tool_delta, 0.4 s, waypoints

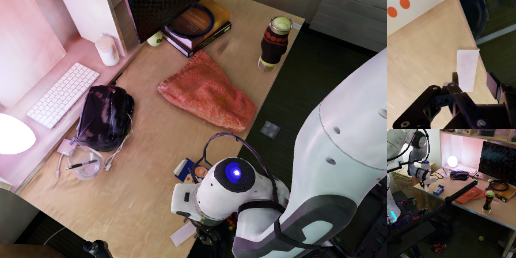R 7 760 75, -20 97 -15, 58 0 -81, 47. Camera 804, 1 89 45, 100 -1 0

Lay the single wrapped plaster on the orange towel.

R501497539500500500501
